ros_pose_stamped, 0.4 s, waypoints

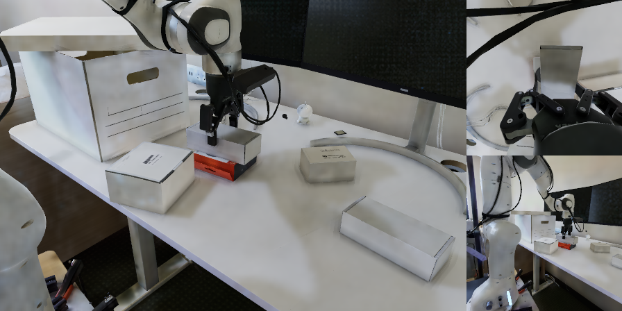R 524 96 77, 0 0 -100, -97 -26 0, 88. Camera -13 -528 472, 59 65 -48, 74 -67 0
pose: {position: {x: 0.5240, y: 0.0960, z: 0.0772}, orientation: {x: 0.792, y: -0.610, z: 0.001, w: 0.000}}
gripper: {position: 0.0878}

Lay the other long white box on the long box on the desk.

pose: {position: {x: 0.5217, y: 0.0963, z: 0.0734}, orientation: {x: 0.793, y: -0.610, z: 0.000, w: 0.001}}
gripper: {position: 0.0769}
